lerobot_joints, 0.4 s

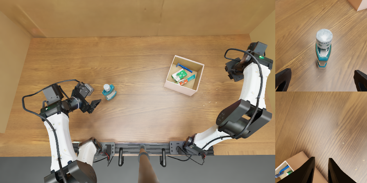R joints -29 107 97 -61 0 38, 378 -470 182, 30 -17 -94, -89 -41 -21, 22. L joints 28 65 49 -54 47 63, 259 241 190, 53 -54 -65, -71 -70 0, 82. Camera 32 23 908, 32 0 -95, -2 -100 0
{"right_j1.pos": -29.2, "right_j2.pos": 107.5, "right_j3.pos": 97.4, "right_j4.pos": -61.0, "right_j5.pos": 0.1, "right_j6.pos": 37.8, "right_grip.pos": 22, "left_j1.pos": 27.8, "left_j2.pos": 64.6, "left_j3.pos": 48.9, "left_j4.pos": -53.9, "left_j5.pos": 46.8, "left_j6.pos": 62.6, "left_grip.pos": 81}

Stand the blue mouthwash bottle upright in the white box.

{"right_j1.pos": -29.2, "right_j2.pos": 107.5, "right_j3.pos": 97.4, "right_j4.pos": -61.0, "right_j5.pos": 0.1, "right_j6.pos": 37.8, "right_grip.pos": 22, "left_j1.pos": 20.5, "left_j2.pos": 67.5, "left_j3.pos": 43.5, "left_j4.pos": -41.3, "left_j5.pos": 44.5, "left_j6.pos": 56.0, "left_grip.pos": 82}
